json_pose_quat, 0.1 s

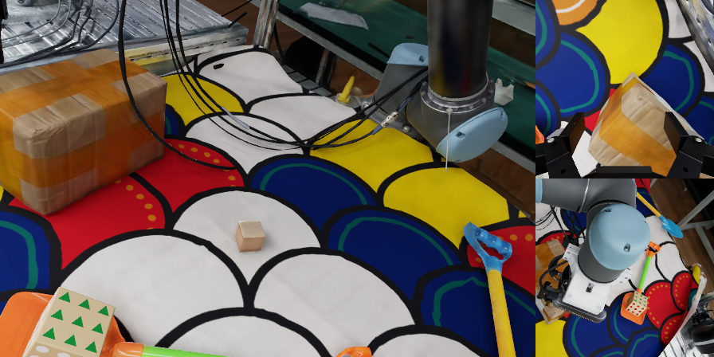R 683 -219 161, 1 -4 -100, -63 -78 2, 88. Camera 831 293 455, -65 -44 -61, -68 71 21
{"arm": {"position": [0.683, -0.219, 0.161], "rotation": [0.016, 0.943, -0.333, 0.011], "gripper": 0.088}}

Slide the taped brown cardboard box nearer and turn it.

{"arm": {"position": [0.671, -0.252, 0.162], "rotation": [-0.001, 0.945, -0.328, -0.002]}}
